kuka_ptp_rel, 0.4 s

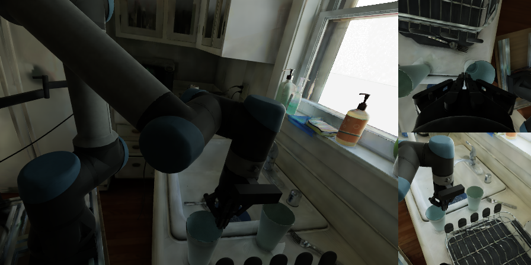R joints -231 -95 123 -115 -94 54, 339 -228 146, -9 2 -100, -96 25 10, 4. Camera 82 -461 525, 50 76 -42, 86 -49 14

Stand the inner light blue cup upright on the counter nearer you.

PTP_REL {A1 0.05, A2 0.25, A3 0.30, A4 -0.54, A5 0.00, A6 0.05}
GRIP(0.1)
